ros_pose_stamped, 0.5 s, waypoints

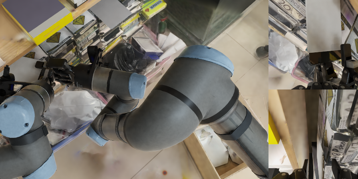R 592 204 737, 39 92 0, 0 0 -100, 44. L 531 180 738, 59 -10 -80, 72 -38 58, 0. Camera 124 10 1556, 38 -8 -92, -20 -98 0
right_pose: {position: {x: 0.5920, y: 0.2039, z: 0.7369}, orientation: {x: -0.693, y: 0.141, z: -0.143, w: 0.692}}
right_gripper: {position: 0.0441}
left_pose: {position: {x: 0.5313, y: 0.1802, z: 0.7383}, orientation: {x: 0.796, y: 0.515, z: 0.233, w: 0.214}}
left_gripper: {position: 0.0000}

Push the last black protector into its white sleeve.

right_pose: {position: {x: 0.5949, y: 0.2100, z: 0.7370}, orientation: {x: -0.692, y: 0.141, z: -0.144, w: 0.693}}
right_gripper: {position: 0.0003}
left_pose: {position: {x: 0.5359, y: 0.1810, z: 0.7329}, orientation: {x: 0.797, y: 0.515, z: 0.233, w: 0.214}}
left_gripper: {position: 0.0004}
